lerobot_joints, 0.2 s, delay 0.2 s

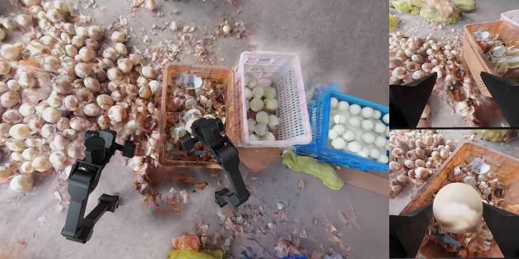R joints 29 98 126 -79 0 0, 344 -113 368, 55 31 -77, 49 -87 0, 76. L joints -18 75 99 -64 0 0, 317 202 380, 73 -24 -64, -30 -95 1, 86. Camera 171 6 1181, 20 -14 -97, -2 -99 14
{"right_j1.pos": 28.9, "right_j2.pos": 97.7, "right_j3.pos": 126.0, "right_j4.pos": -79.0, "right_j5.pos": -0.2, "right_j6.pos": -0.1, "right_grip.pos": 88, "left_j1.pos": -17.9, "left_j2.pos": 74.7, "left_j3.pos": 99.3, "left_j4.pos": -64.5, "left_j5.pos": 0.1, "left_j6.pos": -0.5, "left_grip.pos": 100}

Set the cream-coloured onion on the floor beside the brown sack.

{"right_j1.pos": 18.5, "right_j2.pos": 94.7, "right_j3.pos": 123.5, "right_j4.pos": -80.0, "right_j5.pos": 0.0, "right_j6.pos": -0.1, "right_grip.pos": 41, "left_j1.pos": -17.9, "left_j2.pos": 74.7, "left_j3.pos": 99.3, "left_j4.pos": -64.5, "left_j5.pos": 0.1, "left_j6.pos": -0.5, "left_grip.pos": 100}
